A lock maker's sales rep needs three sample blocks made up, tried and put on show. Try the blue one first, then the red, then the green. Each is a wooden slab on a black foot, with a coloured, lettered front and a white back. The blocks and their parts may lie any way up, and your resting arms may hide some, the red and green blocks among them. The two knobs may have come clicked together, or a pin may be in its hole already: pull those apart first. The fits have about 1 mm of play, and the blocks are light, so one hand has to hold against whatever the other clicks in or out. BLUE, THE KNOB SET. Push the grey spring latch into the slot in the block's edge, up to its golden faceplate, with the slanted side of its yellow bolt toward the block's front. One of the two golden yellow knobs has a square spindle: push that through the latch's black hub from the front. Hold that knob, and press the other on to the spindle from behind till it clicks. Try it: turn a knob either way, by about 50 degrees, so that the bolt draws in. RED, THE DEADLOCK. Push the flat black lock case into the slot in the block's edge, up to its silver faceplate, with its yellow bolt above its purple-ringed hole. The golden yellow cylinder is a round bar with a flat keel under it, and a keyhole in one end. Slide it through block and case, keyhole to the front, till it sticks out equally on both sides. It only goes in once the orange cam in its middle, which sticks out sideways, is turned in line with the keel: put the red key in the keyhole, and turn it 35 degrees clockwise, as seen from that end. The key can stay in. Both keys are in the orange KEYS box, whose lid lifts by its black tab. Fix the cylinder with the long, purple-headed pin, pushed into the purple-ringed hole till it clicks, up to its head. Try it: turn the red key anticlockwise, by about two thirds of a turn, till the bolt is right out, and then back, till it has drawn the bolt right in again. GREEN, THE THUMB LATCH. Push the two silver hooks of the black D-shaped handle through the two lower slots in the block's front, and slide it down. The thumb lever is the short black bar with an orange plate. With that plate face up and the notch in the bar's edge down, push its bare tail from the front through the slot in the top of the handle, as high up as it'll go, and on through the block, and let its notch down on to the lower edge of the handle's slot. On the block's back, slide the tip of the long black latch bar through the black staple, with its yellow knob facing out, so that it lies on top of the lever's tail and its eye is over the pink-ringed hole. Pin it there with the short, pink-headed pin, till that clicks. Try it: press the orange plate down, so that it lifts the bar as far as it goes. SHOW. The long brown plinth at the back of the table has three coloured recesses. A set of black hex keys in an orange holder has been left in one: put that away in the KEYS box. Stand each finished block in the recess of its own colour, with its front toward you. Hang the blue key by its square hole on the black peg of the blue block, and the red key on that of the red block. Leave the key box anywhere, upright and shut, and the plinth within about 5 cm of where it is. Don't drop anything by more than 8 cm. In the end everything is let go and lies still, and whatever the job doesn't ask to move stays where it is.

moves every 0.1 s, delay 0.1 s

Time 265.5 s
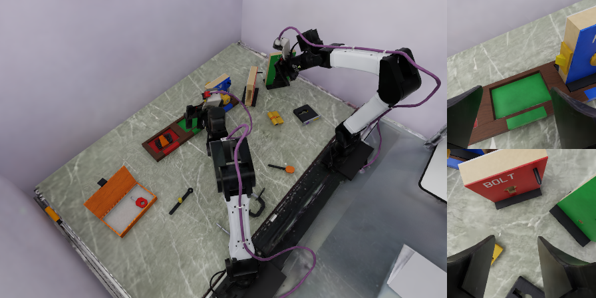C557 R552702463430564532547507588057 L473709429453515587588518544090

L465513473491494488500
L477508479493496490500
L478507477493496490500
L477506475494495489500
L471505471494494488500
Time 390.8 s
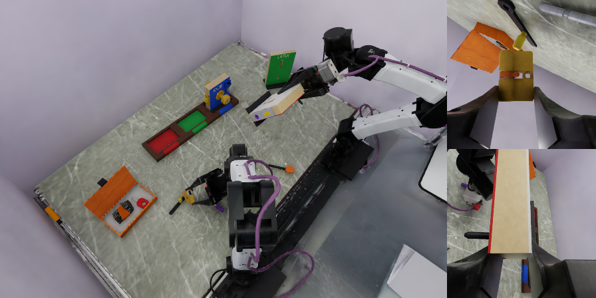C557 R544653391420522445445437554030 L475715343427568504541548422045

L505505490496491489490
L505506489496491489490
L506507488495491489490
L506507488495490489490
L507506488495490490490
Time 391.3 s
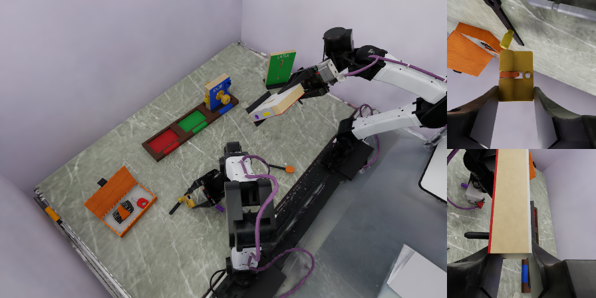C557 R544653391420522445445437554030 L475716339434575496552542426045

L508505488495490490490
L508504487495490490490
L508503487495489489490
L508502486495489489490
L509502486494489489490
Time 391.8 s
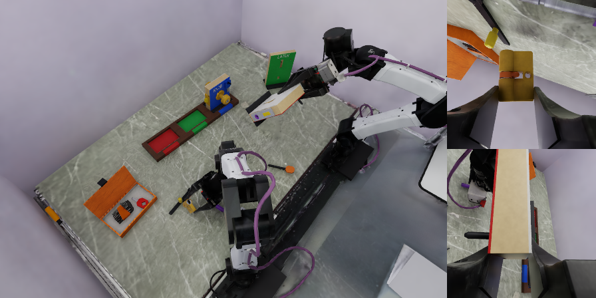C557 R544653391420522445445437554030 L475717336441580487563536431045

L511502485494489489490
L511501485494489490490
L512500485494489490490
L512499485494489490490
L512499485493489490490
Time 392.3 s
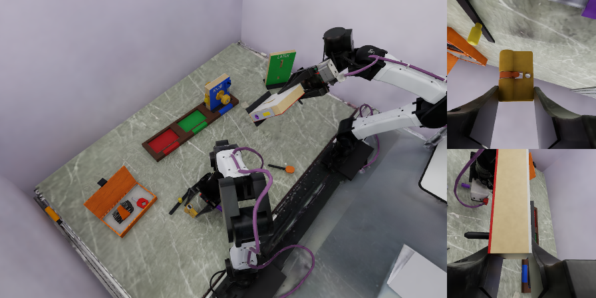C557 R544653391420522445445437554030 L477718332449584479573529437045

L512499485493488489490
L513498484493488489490
L514497484493488489490
L515496483493488489490
L517495482492486488490
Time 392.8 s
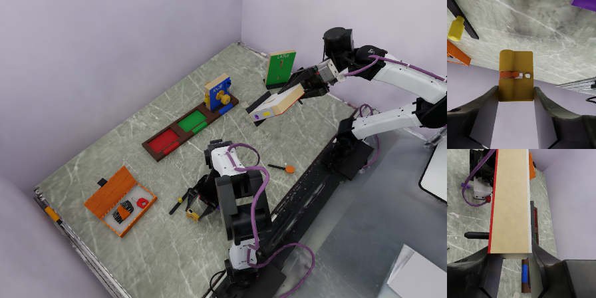C557 R544653391420522445445437554030 L478718329459587472581521445045

L518494480492483487490
L523495478491481486490
L526497477490480485490
L524498481491484487490
L522502484492487489490
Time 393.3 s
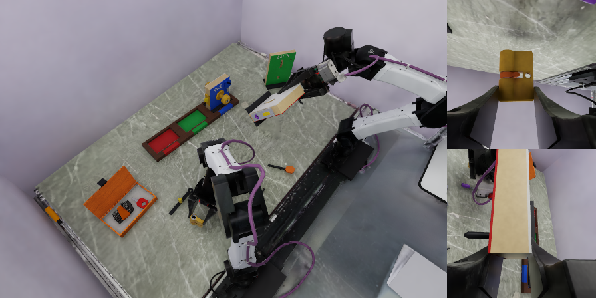C557 R544653391420522445445437554030 L481718324473589463591511459045

L520504487493490490490
L518506489494492491490
L516505489493493492490
L514506489494494493490
L513507489494495494490
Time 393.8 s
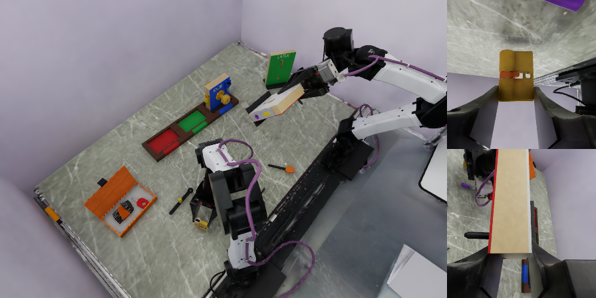C557 R544653391420522445445437554030 L484720322481589460594505466045

L512508489494496494490
L511508490494496494490
L511508490494496494490
L511506490494496495490
L511505490494497495490
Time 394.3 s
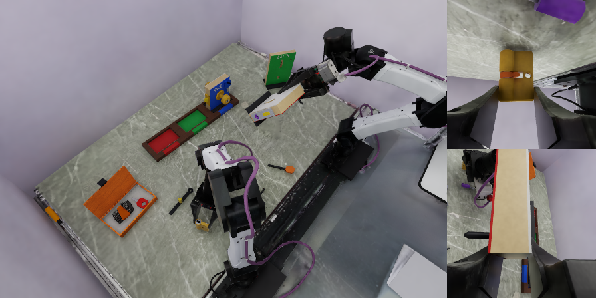C557 R544653391420522445445437554030 L485723322482590459594504467045

L511503490494497495490
L511502490494497495490
L511501490494497495490
L511501490494497495490
L510501490494497495490
L509501492495497495490
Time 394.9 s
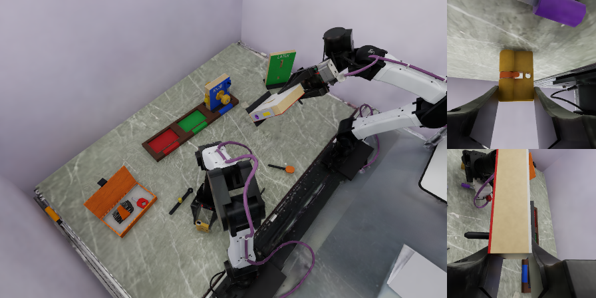C557 R544653391420522445445437554030 L485723321482589458595503468045

L507500495497498496490
L505500498
L503500500
hold
hold
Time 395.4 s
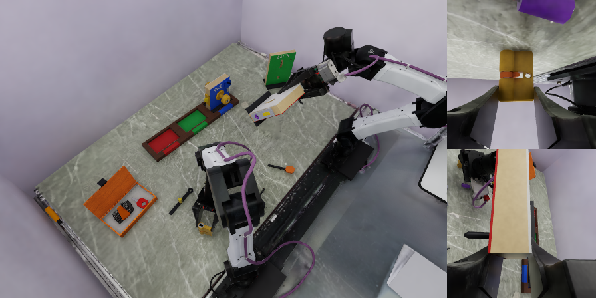C557 R544653391420522445445437554030 L487724319486588454595499470045

L500500501501500500517
L500500501501500500517
L500500501501500500516
L498499500
L496499500
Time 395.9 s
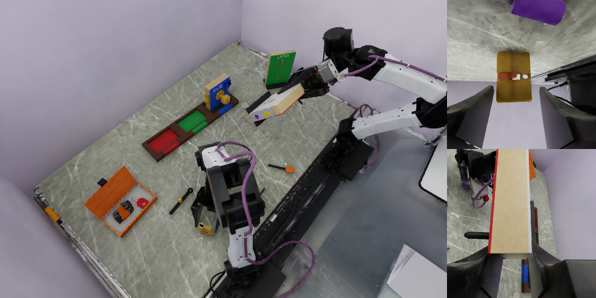C557 R544653391420522445445437554030 L488724319489588454596497471061

L496499500
L496499501
L497499501
L497499501
L497499501
L498499501
L498499501
L499499501
hold
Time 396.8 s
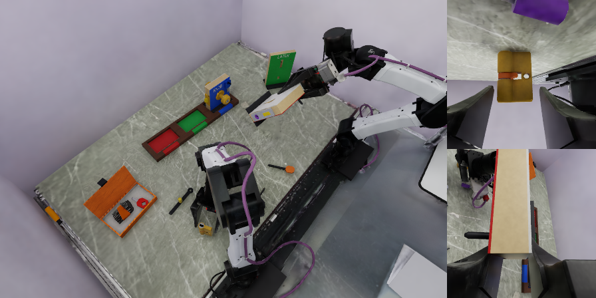C557 R544653391420522445445437554030 L488724319488588454596498471061

hold
hold
L501497503
L502495505500501500500
L503488510500500501500
L505481516500499501500
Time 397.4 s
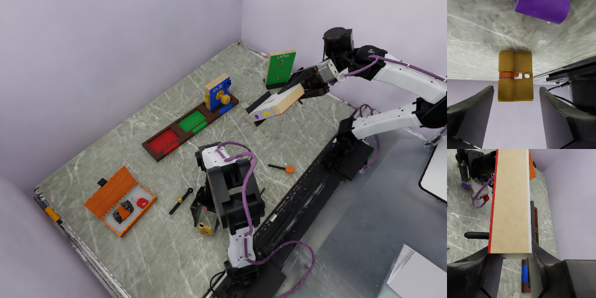C557 R544653391420522445445437554030 L488723319487588454596499470061

L503477517502495502500
L502479514503491502500
L501484506503487501508
L501487503503485501508
L500489503505483501506
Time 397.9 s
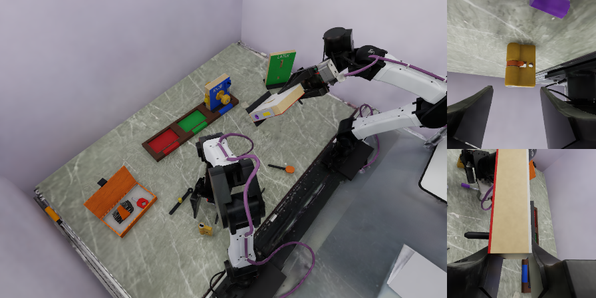C557 R544653391420522445445437554030 L487718325486589457597504476066

L500489503507483501500
L500488505508483501500
L500488506508483501500
L499488507508482501500
L499489507508482501500
